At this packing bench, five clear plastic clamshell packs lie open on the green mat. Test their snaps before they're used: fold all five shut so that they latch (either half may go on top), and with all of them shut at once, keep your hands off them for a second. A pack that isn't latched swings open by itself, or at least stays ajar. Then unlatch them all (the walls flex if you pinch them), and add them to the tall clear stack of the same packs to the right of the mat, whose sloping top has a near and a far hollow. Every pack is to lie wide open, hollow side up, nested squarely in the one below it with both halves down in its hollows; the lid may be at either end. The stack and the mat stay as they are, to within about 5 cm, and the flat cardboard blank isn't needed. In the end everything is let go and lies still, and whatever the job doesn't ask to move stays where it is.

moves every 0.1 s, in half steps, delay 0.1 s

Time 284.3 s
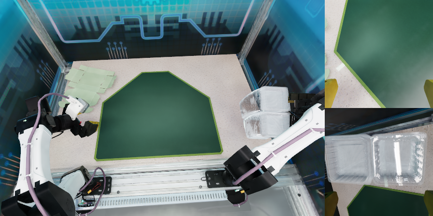C559 R621637324520586548494550413092 L434662337551565557575499434092

hold
hold
hold
hold
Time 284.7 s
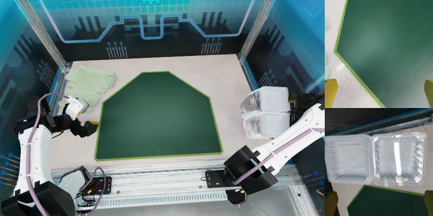C559 R621637324520586548494550413092 L434662337551565557575499434092

done
